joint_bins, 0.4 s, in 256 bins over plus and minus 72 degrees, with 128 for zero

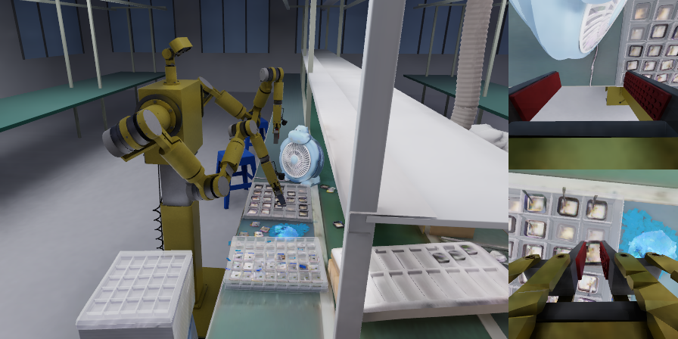R joints -62 114 -159 88 -1 -109 -116, 454 -13 83, 37 8 -93, 14 -99 -2, 20. L joints -138 -71 116 -116 -59 143 -57, 406 426 218, -2 0 -100, -1 -100 0, 83. Camera 492 -1495 761, -10 93 -34, 99 11 0

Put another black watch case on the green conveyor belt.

134 128 131 128 134 126 127 87 128 128 128 128 128 128 128 255
